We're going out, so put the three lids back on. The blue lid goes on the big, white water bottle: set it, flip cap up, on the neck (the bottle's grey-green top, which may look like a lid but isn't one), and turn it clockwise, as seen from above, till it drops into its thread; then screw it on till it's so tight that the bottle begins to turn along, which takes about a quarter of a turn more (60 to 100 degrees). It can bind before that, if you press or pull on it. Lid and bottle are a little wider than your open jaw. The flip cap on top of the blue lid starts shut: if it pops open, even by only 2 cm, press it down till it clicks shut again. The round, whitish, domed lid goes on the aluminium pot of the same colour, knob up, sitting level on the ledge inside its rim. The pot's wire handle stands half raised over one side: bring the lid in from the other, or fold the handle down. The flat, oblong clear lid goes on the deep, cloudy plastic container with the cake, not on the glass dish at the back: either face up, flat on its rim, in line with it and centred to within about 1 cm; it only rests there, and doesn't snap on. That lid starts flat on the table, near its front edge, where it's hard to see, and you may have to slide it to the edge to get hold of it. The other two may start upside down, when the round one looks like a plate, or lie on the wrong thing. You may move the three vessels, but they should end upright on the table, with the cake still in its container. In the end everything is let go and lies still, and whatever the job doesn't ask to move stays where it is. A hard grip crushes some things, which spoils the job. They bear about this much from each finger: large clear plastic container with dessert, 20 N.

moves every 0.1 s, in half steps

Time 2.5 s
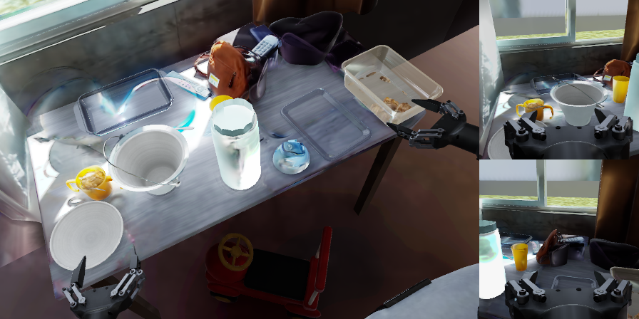C556 R574654381439527574576496565090e652665248 L426659309480530593598499522090e484662163

L491516500494504513495
L480530500486510527495
L478542499483512529491e440440467
L477542498483510529494e443438470
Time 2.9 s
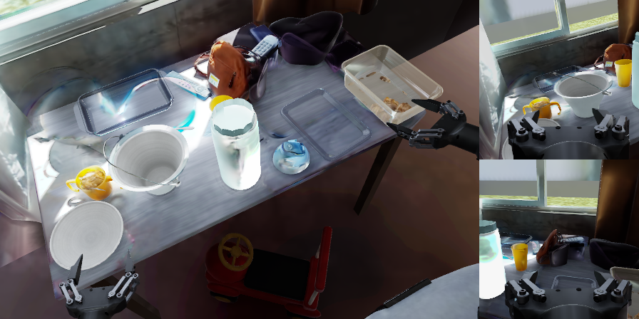C556 R574654381439527574576496565090e652665248 L422664309479534592597518515082e476655160

L480548496481510529491
L479542497483512529494
L479542497483512529491
L478542499483512529494
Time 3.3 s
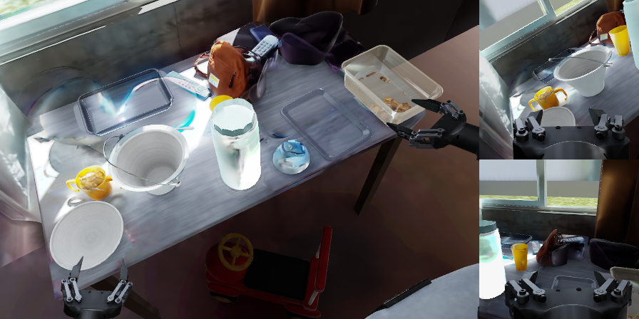C556 R574654381439527574576496565090e652665248 L417671309478540589592539505074e469647157

L478542499483512529492
L477540498483510529494
L479542497483510529491
L481540498484512530494
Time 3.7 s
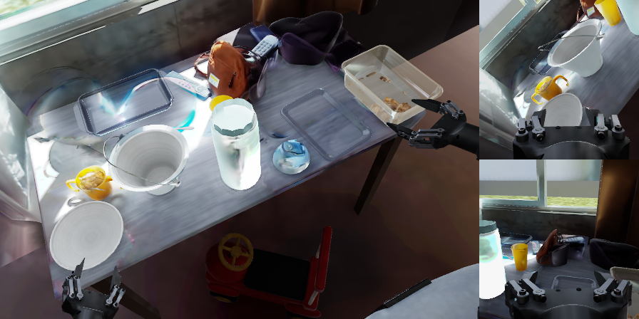C556 R574654381439527574576496565090e652665248 L411679308475545586579561491063e460640158

L479542497483512529492
L477542498483510529494
L478540499484510530491
L479542497483512529494
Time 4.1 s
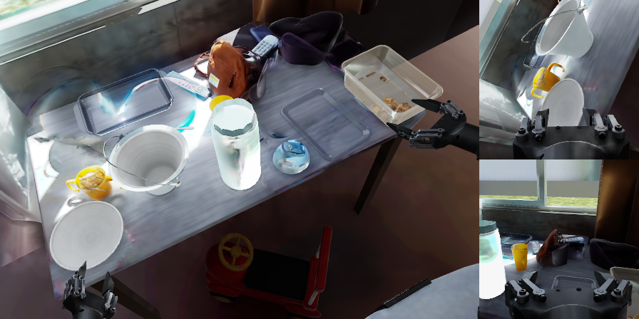C556 R574654381439527574576496565090e652665248 L406686308471549582561575477053e453634159

L479542497483512529492
L478540499483510529494
L490528498488506517500
L490524498492506514494
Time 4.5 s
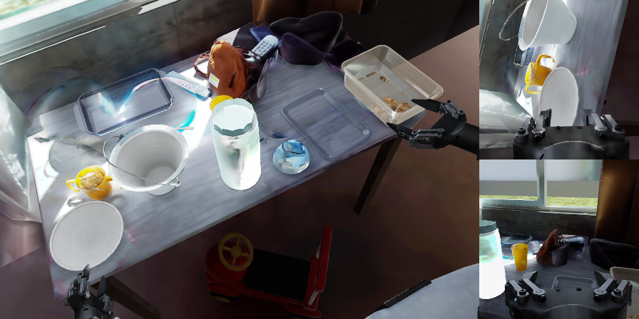C556 R574654381439527574576496565090e652665248 L402692308467551579546582466045e447629162

L486526498489508519495
L488528497490506517500
L493516497493504510500
L495516498494504508494
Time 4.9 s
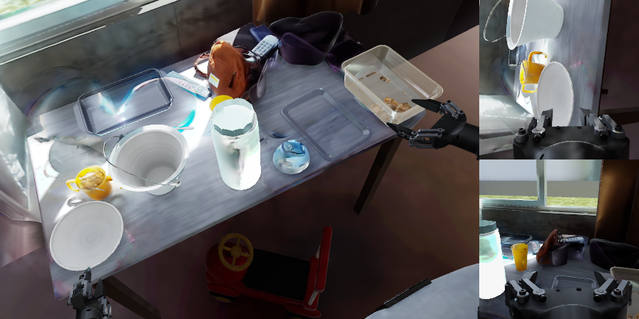C556 R574654381439527574576496565090e652665248 L400696308465552578535584460041e443626164

L491512500495504511494
L492516499493502510500
L491514500493504510500
L493512501495504511500
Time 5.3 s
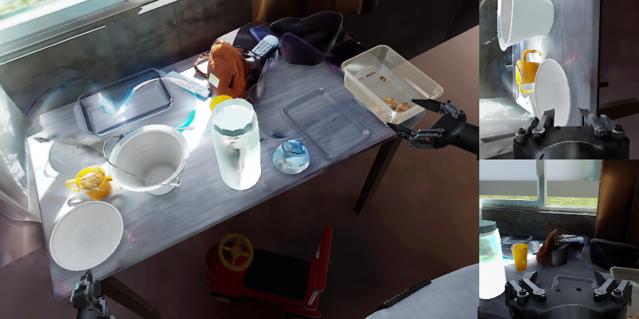C556 R574654381439527574576496565090e652665248 L398698308462552577528585455036e440625166

L492512499496502509500
L498508499
hold
hold
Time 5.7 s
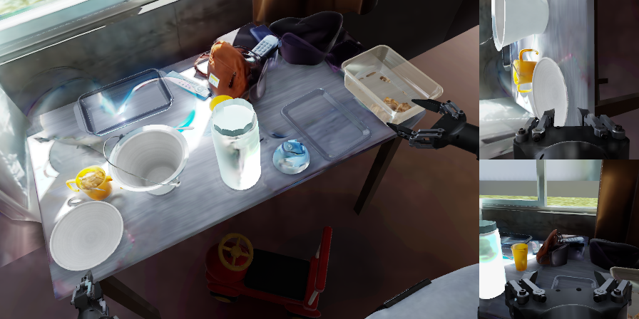C556 R574654381439527574576496565090e652665248 L397699307461552576525585454036e439624168

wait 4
L487518520
L475538541497502501500
L477534533
L479528528
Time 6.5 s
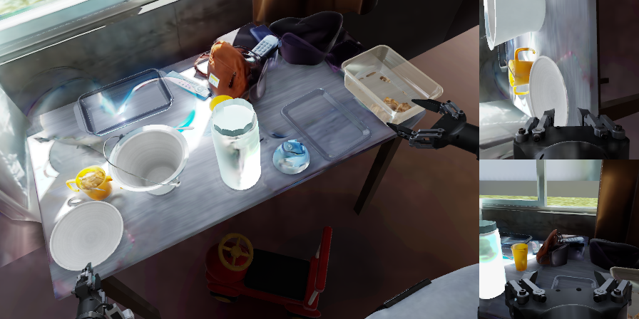C556 R574654381439527574576496565090e652665248 L394705314462553576524585453036e433625175

L481532533
L484524530
L490518522
L495508511501500498464
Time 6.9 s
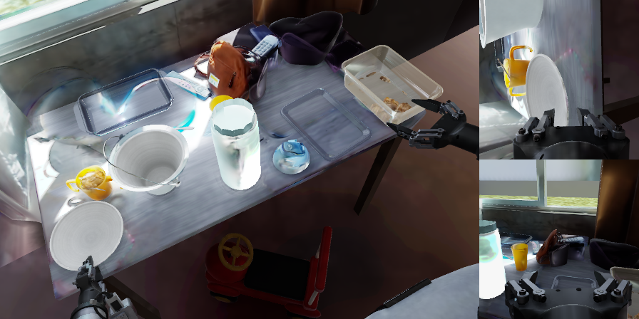C556 R574654381439527574576496565090e652665248 L391709319462553576524585453030e431630180

L498504504501500498464
L502502501500500500477
L502502501500500500494
L502502501501500498494
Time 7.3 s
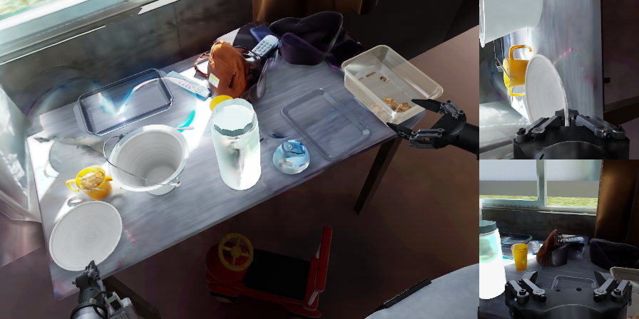C556 R574654381439527574576496565090e652665248 L391709319462553576523585453006e432630180

L503502499501500498494
L506470496507500484494
L510436491514500469494
L508432492517500471494
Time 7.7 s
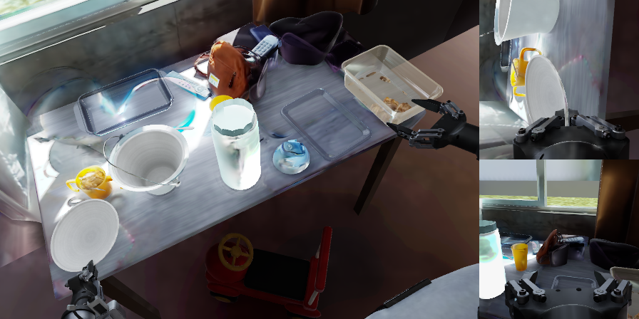C556 R574654381439527574576496565090e652665248 L392705318469554578535583457006e431625177

L508450492517500471494
L511474485515498465494
L502472486517498466494
L502474486516498468494
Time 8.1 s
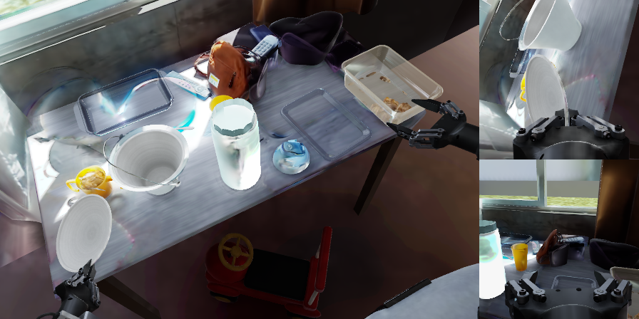C556 R574654381439527574576496565090e652665248 L397697316483550585558575468006e438628170

L501476483516498468494
L505476485519498467494
L504480482517498466494
L505482483517498466494
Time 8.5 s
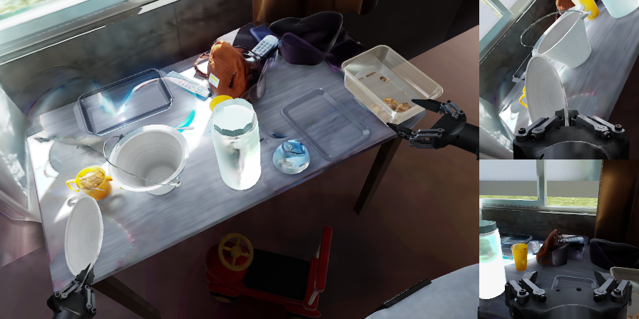C556 R574654381439527574576496565090e652665248 L400693313495541591576561476006e443632167

L504478482516498468494
L504482482516498468494
L503480484517498466494
L505486485515498465494
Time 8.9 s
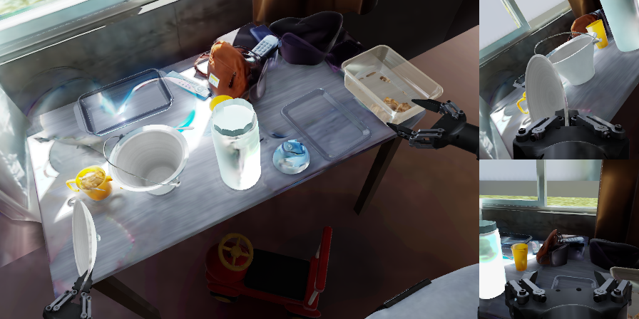C556 R574654381439527574576496565090e652665248 L403690310504531595589542483006e446636165

L505486485516498468494
L505488485517498466494
L504490486517498466494
L503492488516498468494
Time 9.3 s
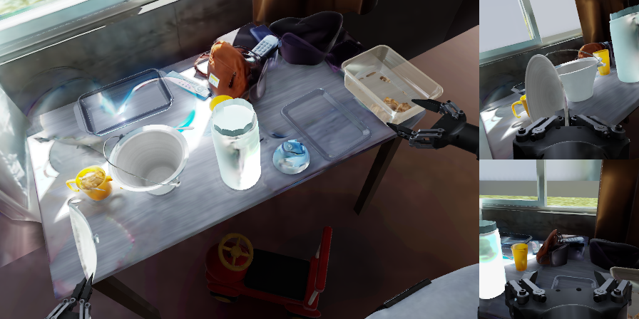C556 R574654381439527574576496565090e652665248 L405687307509517598597519487006e449640165

L503492488517498466494
L502494490515498465494
L500496491515496465494
L500496496517496466494
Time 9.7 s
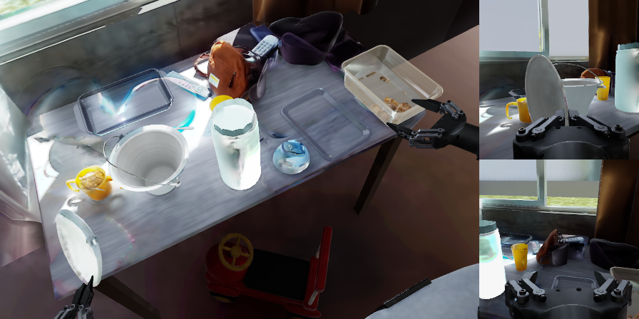C556 R574654381439527574576496565090e652665248 L407686305510503599599495490006e453646167

L500500496517498466494
L498502499517498466494
L496502500517498466494
L495504502515498465494
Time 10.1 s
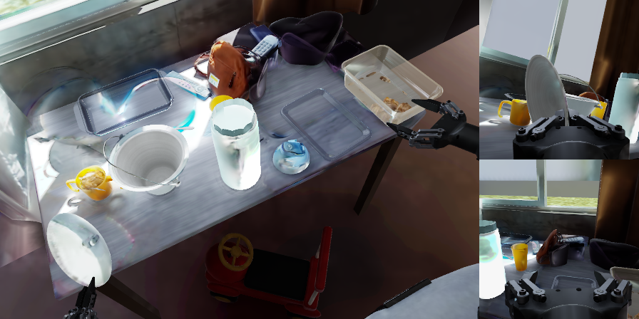C556 R574654381439527574576496565090e652665248 L407686305508488599595471489006e457654171

L492506503515498465494
L494508504517498466494
L494510504517498466494
L493512506517498466494
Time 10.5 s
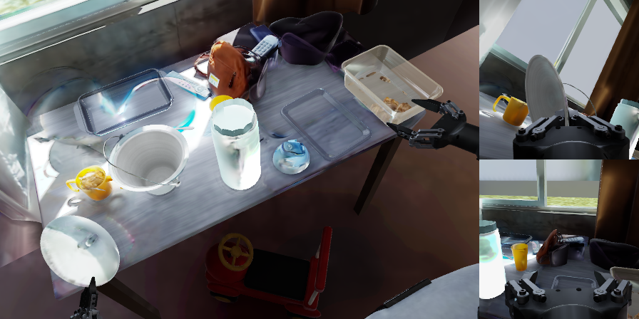C556 R574654381439527574576496565090e652665248 L407687306503475597584449484006e461663176

L492514508517498466494
L492516508515498465494
L490518509515496465494
L490518507517496466494
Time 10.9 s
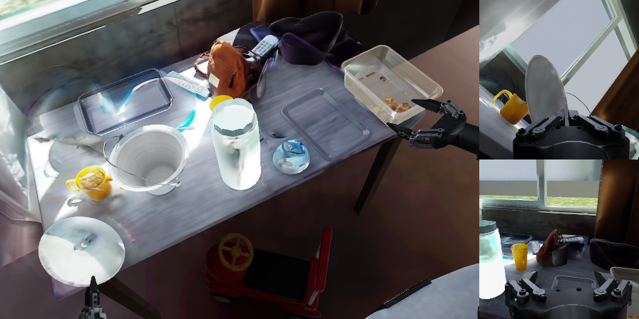C556 R574654381439527574576496565090e652665248 L405690307493464593569431479006e466670182

L492520508517498466494
L490522507517498466494
L490522507517498466494
L493524506516498463494
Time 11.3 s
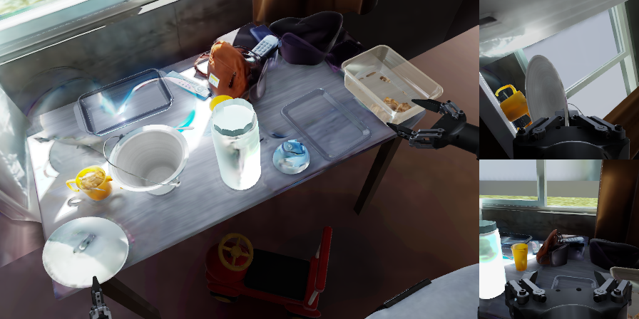C556 R574654381439527574576496565090e652665248 L404694309481457588549418470006e471677190

L493526506516498463494
L493530506517498466494
L494534504517496466494
L495536502512496473494
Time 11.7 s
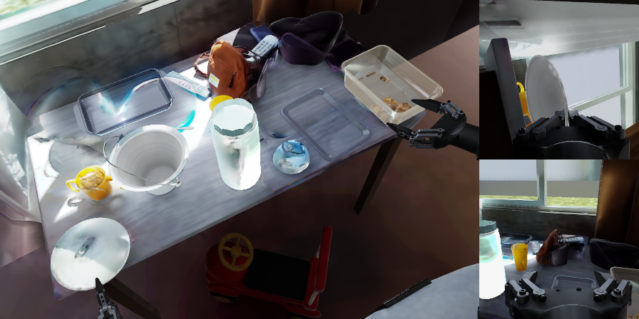C556 R574654381439527574576496565090e652665248 L403700309468453582529412461006e477682196

L497534501508498482494
L494524499507500488494
L496520500506500492494
L497514501503498493494
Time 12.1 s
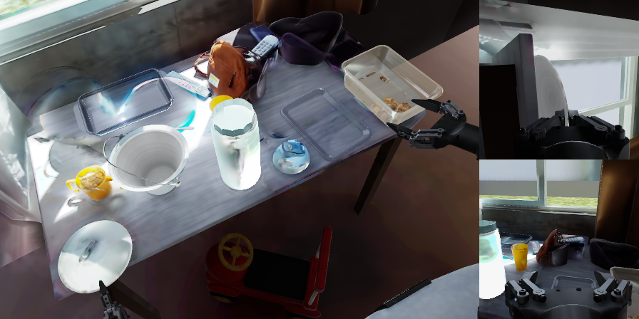C556 R574654381439527574576496565090e652665248 L402705309464453580521412457006e478684201

L498512499
L500512500
L498512499
L499514502
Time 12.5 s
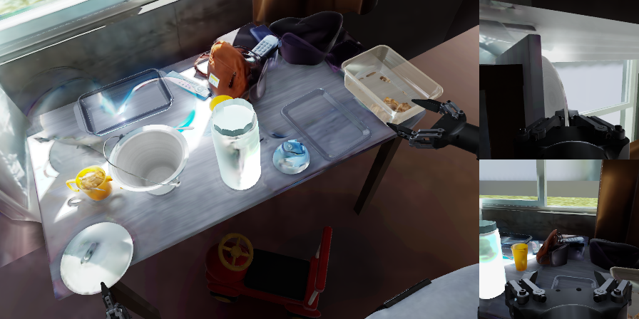C556 R574654381439527574576496565090e652665248 L402708309463453580520412457006e478684202

L499510502
hold
hold
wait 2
L500500500501500498514
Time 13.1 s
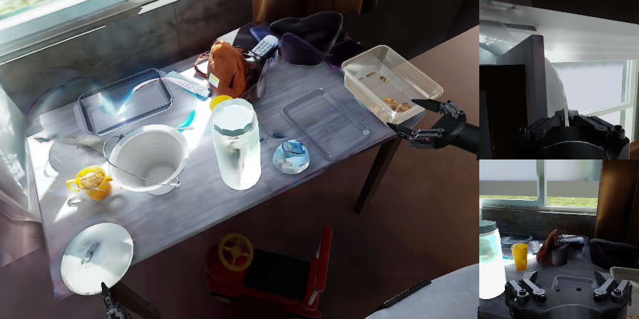C556 R574654381439527574576496565090e652665248 L402709309463453580520412457007e478684204

L500500500501500498512
L500500500500500500509
hold
hold
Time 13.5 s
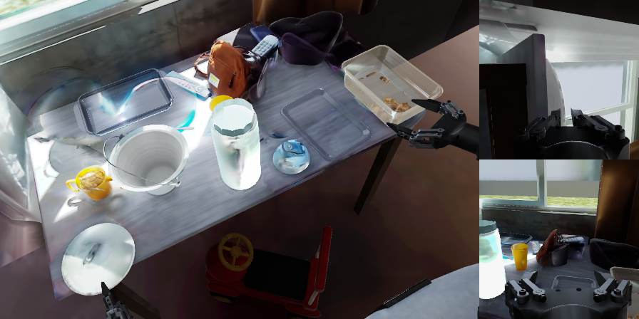C556 R574654381439527574576496565090e652665248 L402709310463453580519412457017e478685204

hold
hold
L500498500500500500517
L500498500500500500517
L498500499500500500511
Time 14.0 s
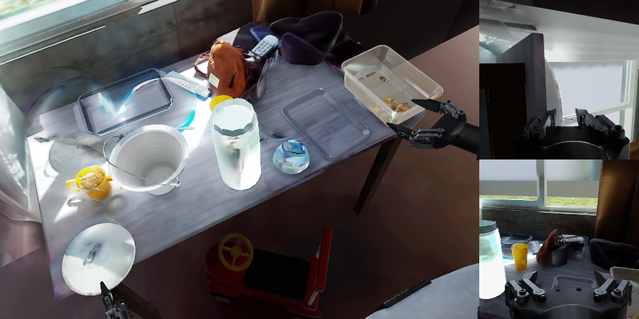C556 R574654381439527574576496565090e652665248 L402709310463452580520412457032e478685204

hold
hold
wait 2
L509512480
L518524460
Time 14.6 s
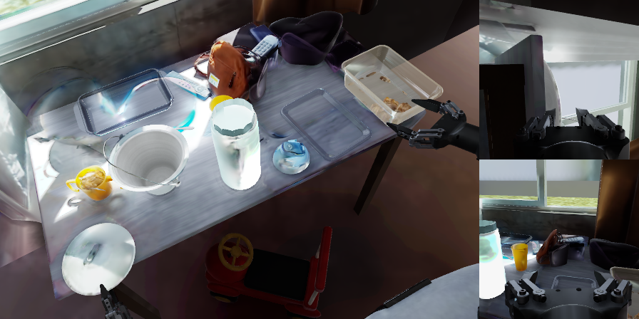C556 R574654381439527574576496565090e652665248 L403709307463452579520412456033e478684203

L514528454493504506500
L506518461488508512500
L493502466483512519500
L491498472480514522500
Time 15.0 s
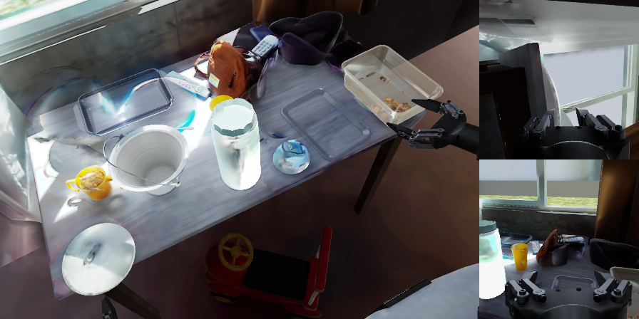C556 R574654381439527574576496565090e652665248 L403712300473456586526411463033e474681197

L485494474478514525500
L485492476478514525500
L483490475478516525505
L485490476477516527505
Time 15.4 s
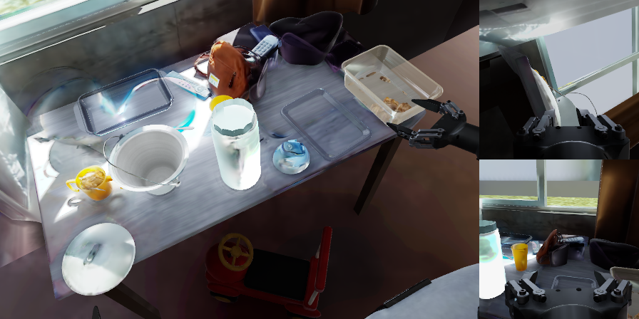C556 R574654381439527574576496565090e652665248 L401711295488466593537412472035e465675191

L484490477477516527500
L486490478478516525500
L485488480478516525500
L487488481478516525500
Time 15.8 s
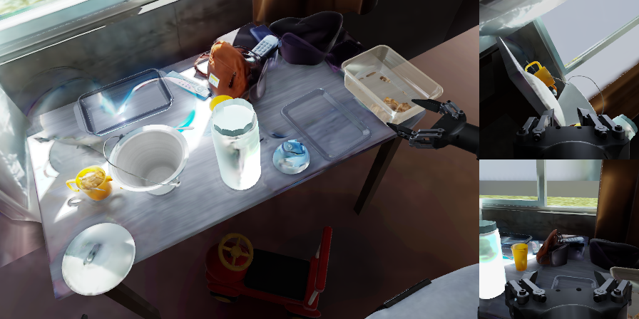C556 R574654381439527574576496565090e652665248 L396709290506483598553417482038e453664185

L487490485478516525500
L488490488478516525500
L490490493477516527500
L493490497477516527500
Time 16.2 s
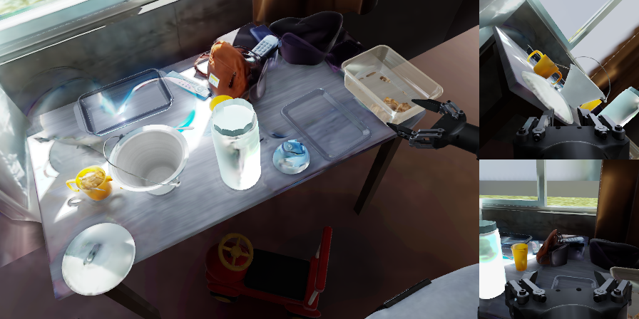C556 R574654381439527574576496565090e652665248 L393707287519502598567426489038e445654182

L493488501480516526505
L494488504480516526505
L494488508478516525500
L497486512478518525500
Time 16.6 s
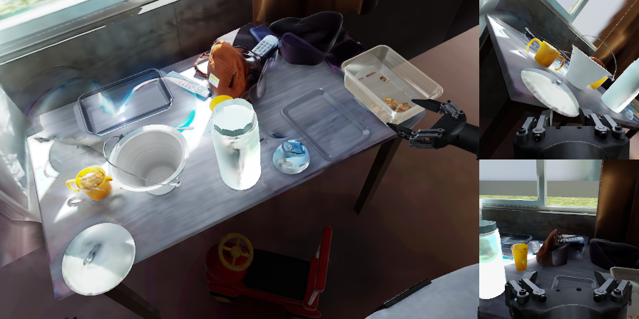C556 R574654381439527574576496565090e652665248 L391706288527522594578439491042e438643180

L499486517478518525500
L500488520478516525500
L503488523478516525500
L504488526480518526500e467436510
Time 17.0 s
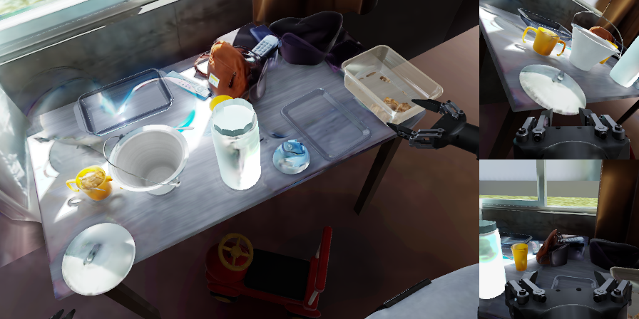C556 R574654381439527574576496565090e652665248 L389704291531542585588453491042e432632181

L506486531480518526500e467440516
L509490535478518525500
L511488540479518523500
L509486543478516525500
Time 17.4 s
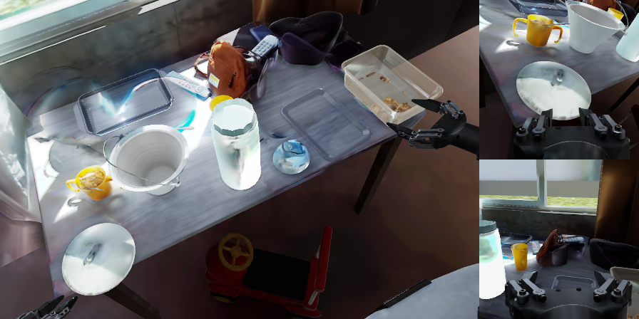C556 R574654381439527574576496565090e652665248 L389702298531561573594468487042e426622185

L510486546480516526505
L511482549481518524505
L509484550481518524500
L509480554482518525500
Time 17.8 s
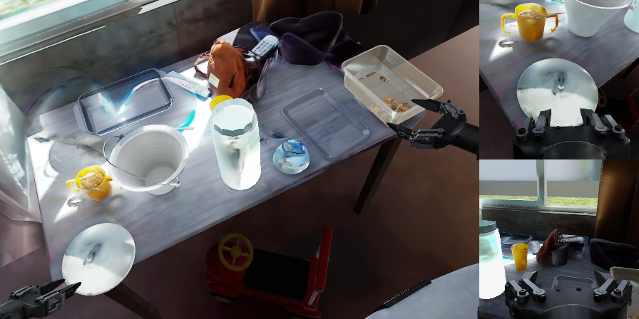C556 R574654381439527574576496565090e652665248 L389701305525578557597484480047e423622191

L512484538492510514500
L511484535493508512500
L506496527485510515500
L512486538490512513500
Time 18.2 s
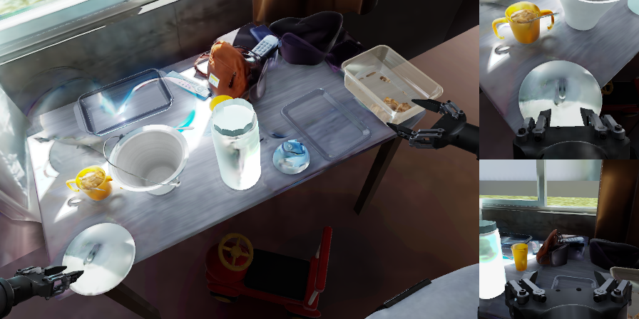C556 R574654381439527574576496565090e652665248 L389699311520585548596492474047e421626198

L507492523497506507500
L507496518495506507500
L504500515492506508500
L508494521495506507500e492494523
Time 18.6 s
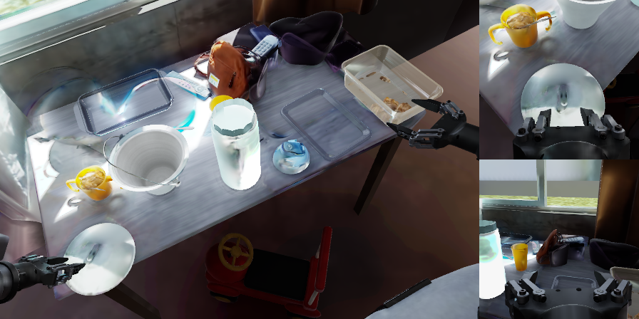C556 R574654381439527574576496565090e652665248 L390697314517588544596497471047e420627203

L504496515494506508500e491490520
L502496514494506508500
L505496518492506508500
L508498512496504505500
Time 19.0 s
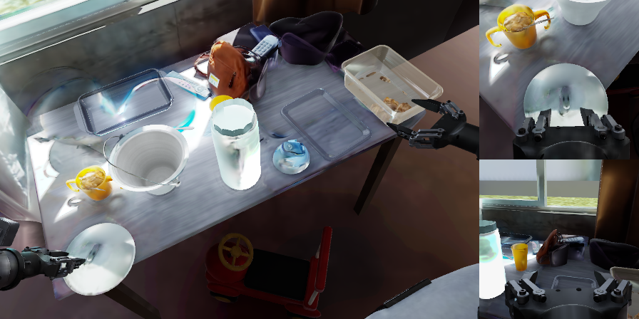C556 R574654381439527574576496565090e652665248 L390697316513591539595501468047e419627206

L507498510
hold
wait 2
L508528512498494499500
L513556525498486499500
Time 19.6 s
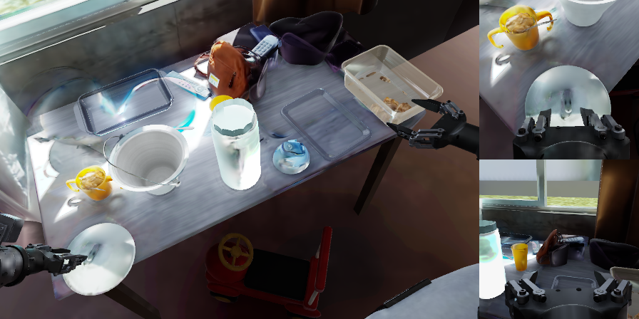C556 R574654381439527574576496565090e652665248 L390699319511591540596501471047e419627208

L516546518499492497500
L507536505e499504508
L500532515500496500500
L507536514
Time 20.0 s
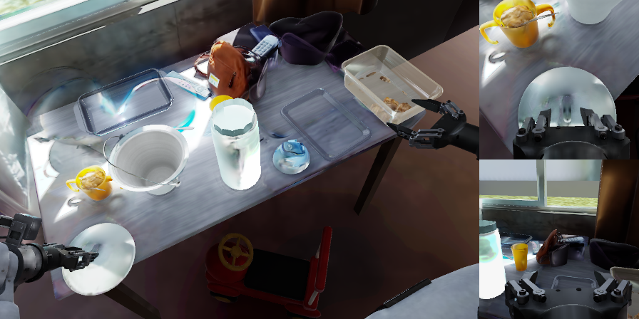C556 R574654381439527574576496565090e652665248 L392707322510591539597500474047e418628210

L508528508
L501512503500500500460
L502506501500500500460
L500504500500500500465
